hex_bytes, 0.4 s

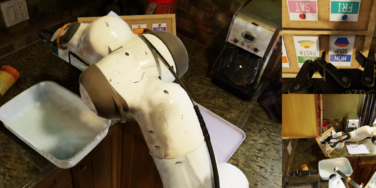R -122 647 1006, -18 57 80, -97 1 -22, 75. Camera 837, 5 68 73, 100 -8 0

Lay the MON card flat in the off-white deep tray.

803800807800800800199
